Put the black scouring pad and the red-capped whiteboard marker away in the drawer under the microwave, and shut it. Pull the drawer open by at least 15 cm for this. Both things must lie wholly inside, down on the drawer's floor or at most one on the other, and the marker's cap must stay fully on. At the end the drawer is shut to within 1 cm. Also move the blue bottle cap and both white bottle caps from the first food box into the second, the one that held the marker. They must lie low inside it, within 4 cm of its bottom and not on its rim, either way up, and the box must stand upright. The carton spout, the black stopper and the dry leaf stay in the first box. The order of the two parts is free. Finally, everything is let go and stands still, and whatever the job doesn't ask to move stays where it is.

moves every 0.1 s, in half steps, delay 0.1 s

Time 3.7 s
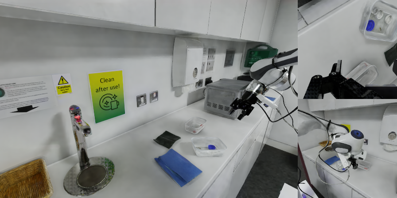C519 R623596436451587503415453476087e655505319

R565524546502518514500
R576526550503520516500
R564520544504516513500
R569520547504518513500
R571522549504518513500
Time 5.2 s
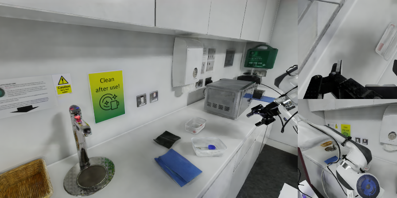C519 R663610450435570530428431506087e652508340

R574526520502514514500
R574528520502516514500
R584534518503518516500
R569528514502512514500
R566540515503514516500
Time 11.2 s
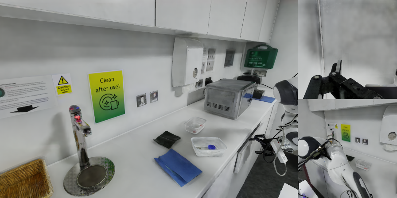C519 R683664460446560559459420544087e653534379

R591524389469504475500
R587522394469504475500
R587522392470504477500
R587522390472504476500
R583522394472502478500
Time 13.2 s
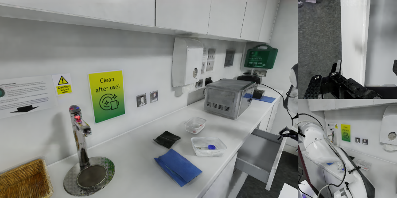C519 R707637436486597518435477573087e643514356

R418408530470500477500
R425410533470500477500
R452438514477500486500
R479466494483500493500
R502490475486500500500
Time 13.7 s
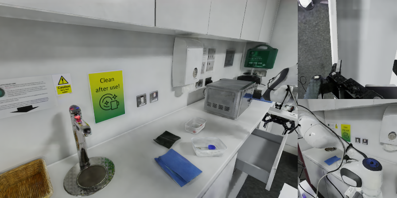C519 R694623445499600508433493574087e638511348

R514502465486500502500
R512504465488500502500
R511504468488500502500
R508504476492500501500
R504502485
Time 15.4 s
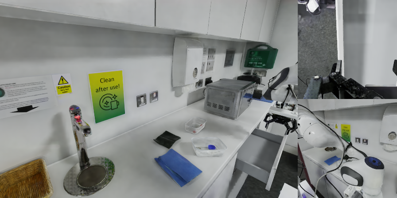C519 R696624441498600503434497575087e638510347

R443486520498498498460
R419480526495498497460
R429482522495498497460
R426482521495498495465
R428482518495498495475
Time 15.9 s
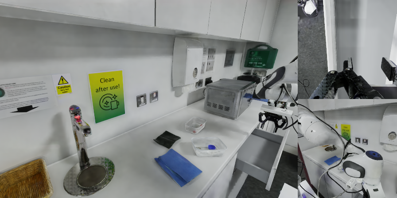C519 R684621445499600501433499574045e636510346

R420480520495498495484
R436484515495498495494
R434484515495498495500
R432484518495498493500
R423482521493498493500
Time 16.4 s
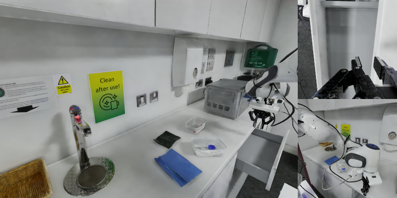C519 R669618450500600499432501573030e633510345

R438486519495498493500
R437490521494498491500
R433492522494498489500
R421492526492498489500
R437494521494498489500
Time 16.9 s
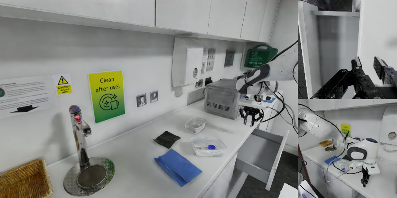C519 R655615454502600496431504572030e628512345

R433496524494498489500
R429498524494498489500
R418496528492498491500
R433500526495500493500
R432502528495500493500
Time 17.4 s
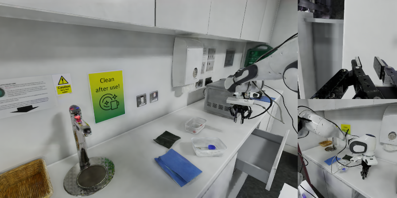C519 R642614457506600494430509571030e623514347

R428504531494500491500
R417504535492500491500
R434506530495500493500
R432510532495500493500
R429512535495500493500
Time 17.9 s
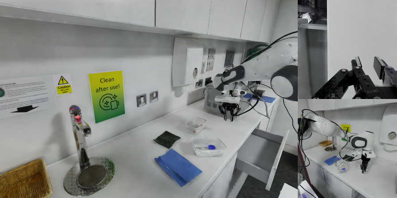C519 R629612461510599491430513570030e616518351

R417510537493498493500
R434510532495498495500
R431514534495498493500
R425516535493498493500
R413516539493498493500
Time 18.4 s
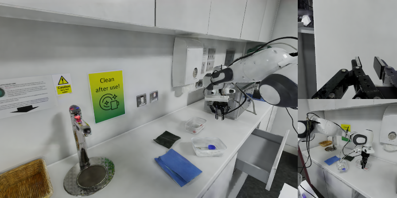C519 R616612465513599489429517568030e610524355

R429516535495500495500
R425520535495498495500
R421520536493498495500
R413520537493498495500
R427520535493498495500
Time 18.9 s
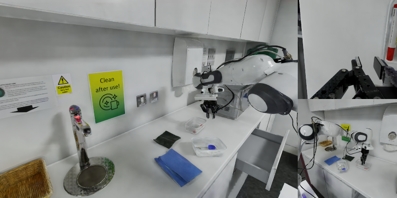C519 R602611469515598486429521567030e605531361

R433524534495498495500
R440526531495498495500
R444526528495498497500
R449524525
R455524520
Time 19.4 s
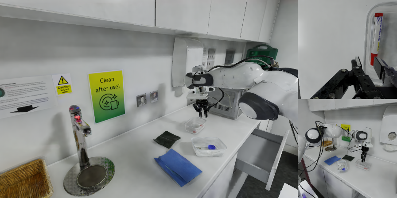C519 R593612473518597485429524567030e603538367

R460524517496498499500
R464524514
R464524514
R466524512
R466524512
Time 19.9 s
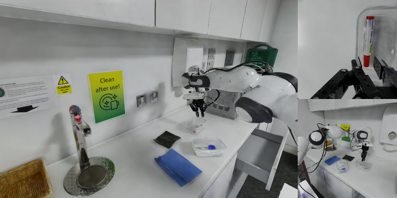C519 R588612475519597484430525567030e603542370

R469524509496498501500
R475524506
R479524506
R480524503
R482524503
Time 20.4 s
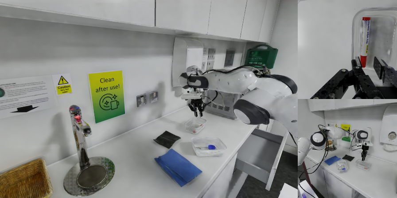C519 R587612476520597484430525566030e603545372

R482524501
R486522502
R492514501
R496506503
hold
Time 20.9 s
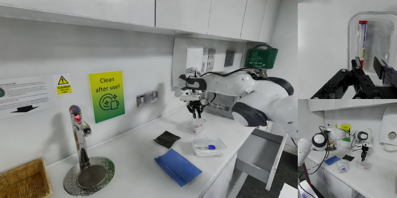C519 R585616476519597482429526566030e602547373

R502494500
R504494499
R504496497
R502498498
hold
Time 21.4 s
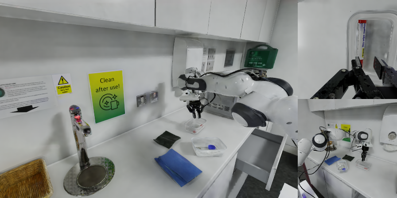C519 R585615477519597483429526566030e602548373

hold
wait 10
R500528490
R501554484500504500500
R501568484
R504570489
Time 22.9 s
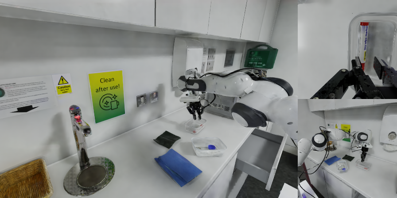C519 R585620474519596481430527566030e601547372

R507562495
R506548499
R504534501
R503524504
R501514506
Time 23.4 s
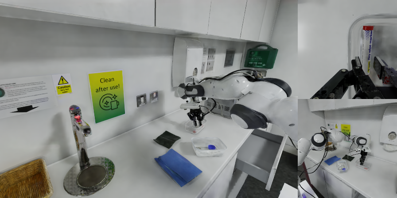C519 R587630472520596480431528566030e599547370

R499508506
R497504509
R495504509
R496504511
R496504511
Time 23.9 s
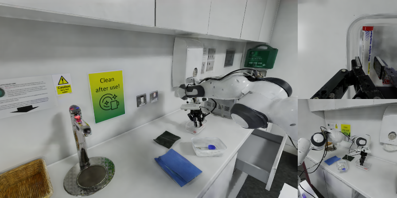C519 R587630472519596481431527567030e598547370

R497510507
R498516502
R500518498
R502520498
R502520498
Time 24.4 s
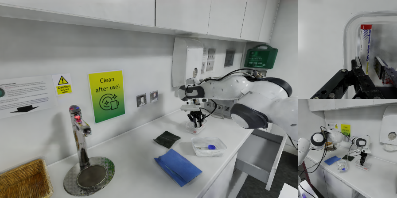C519 R587632473519597482430526567030e598547369

R500518498
R498514498
R498508500
R496504501
R496502501
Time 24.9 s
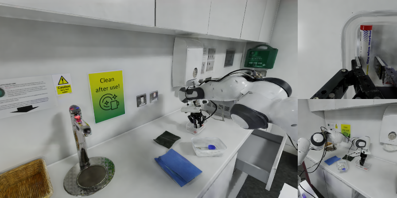C519 R588634472519597482430526567030e597547369

R496502501
R496502501
hold
hold
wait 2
R502500502500502500470
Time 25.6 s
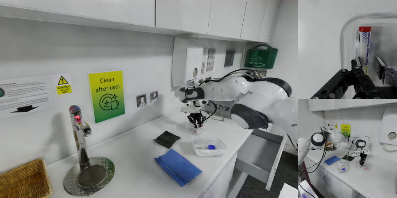C519 R587634472519597482430526567028e597546369

R502502502500502500470
R502504502500502500473
R502502502500502500482
R502500502500502500483
R500498502500500500483
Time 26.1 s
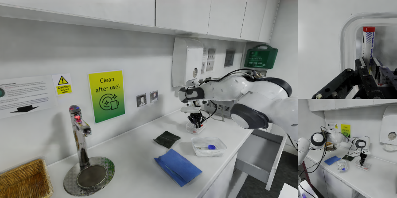C519 R587634473518597483430525567017e598546369

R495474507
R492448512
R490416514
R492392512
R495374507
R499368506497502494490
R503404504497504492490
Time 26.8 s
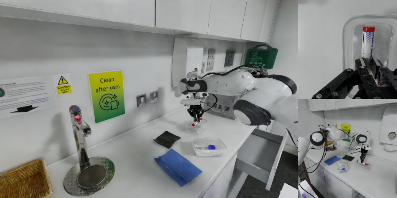C519 R584614475515598484428522566008e601543370

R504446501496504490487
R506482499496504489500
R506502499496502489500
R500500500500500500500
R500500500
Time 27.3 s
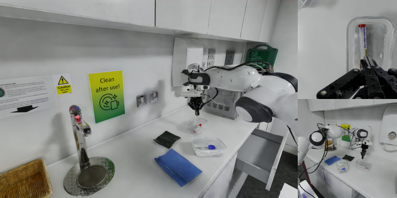C519 R584609475514598483429522566000e604542371

hold
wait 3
R500528500505494503530
R502558500509488507530
R503556495507488505527
R504566485507486505518
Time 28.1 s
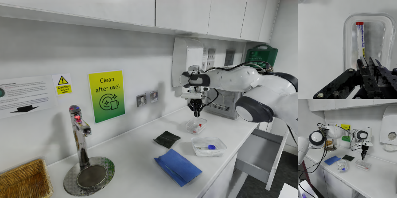C519 R584616476513598487426518565025e603541369

R503566483509484507509
R503554483509486507500
R507550481505490505500
R507540481503494504500
R506532485
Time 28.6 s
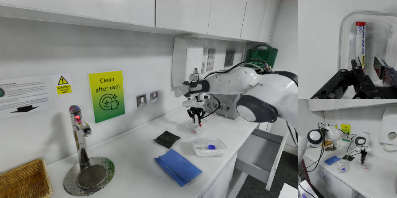C519 R585628475511599491422514561030e601539366

R504524489
R503518491
R499508494
R499502494
R497498496
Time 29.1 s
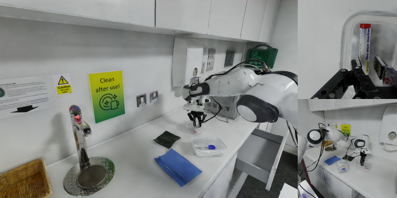C519 R586631474511599491422514561030e600539365

R497496496
R497496496
R497496496
R499502496
R502510498
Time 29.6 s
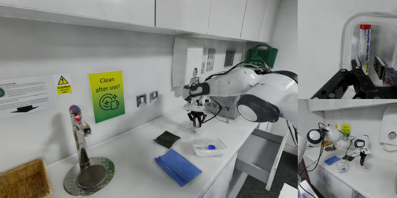C519 R585631474511599492422513561030e600538365

R504516497
R504518499
R502520500
R500520500
R498514502
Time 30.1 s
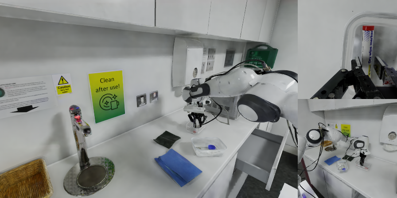C519 R586634473511599492421513560030e600538364

R499510504
R499506504
R499506504
R499506504
R497504505
R499504504
R499504504
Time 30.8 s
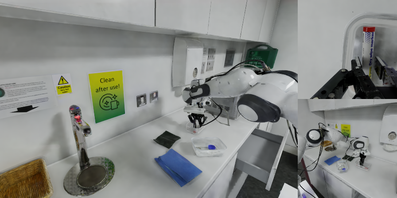C519 R586634473510599492421513561030e600538364

R501504504
R501504506
R501504504
R501504504
R501502504
R501500504
